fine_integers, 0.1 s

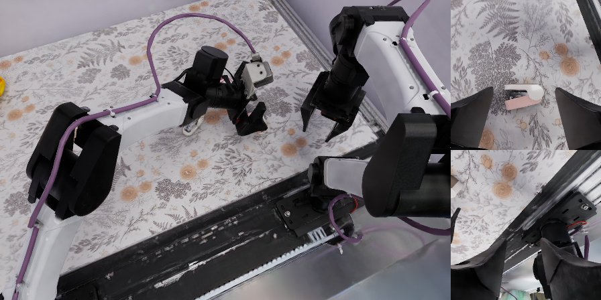R 116 -339 130, 2 -1 -100, -81 -59 -1, 49. L 251 -272 65, -17 -88 -44, -98 19 1, 89. Camera -124 -12 690, 43 -19 -88, -41 -91 0
11570,-33906,12972,-27967,14278,-297,4882,25077,-27160,6510,13611,-16436,8432,8881

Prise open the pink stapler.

11578,-33909,12982,-27966,14277,-303,4978,25133,-27617,4735,13554,-16470,8463,8952
